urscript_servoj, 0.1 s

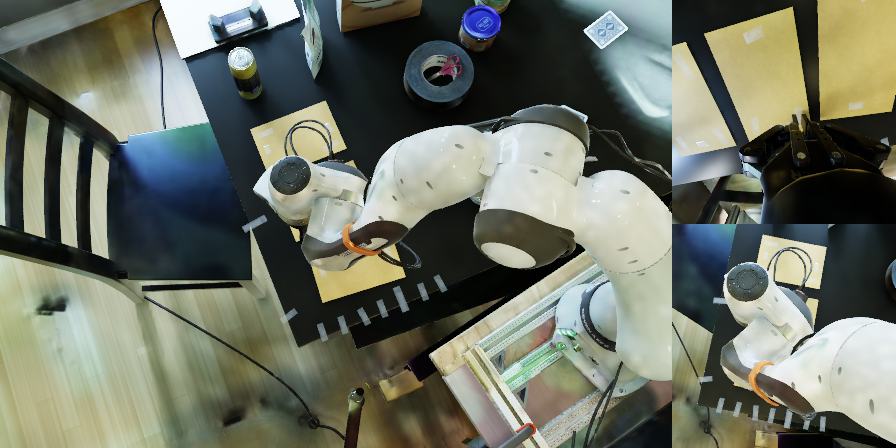R joints 30 44 7 -108 -11 151 -22, 491 375 20, 0 -1 -100, -93 37 0, 13. Camera 152 485 1383, 22 -12 -97, -54 -84 -1
servoj([0.5179, 0.7705, 0.1300, -1.8888, -0.1922, 2.6382, -0.3911])
rq_move(218)

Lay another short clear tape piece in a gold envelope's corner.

servoj([0.5202, 0.7746, 0.1290, -1.8850, -0.1926, 2.6364, -0.3896])
rq_move(246)
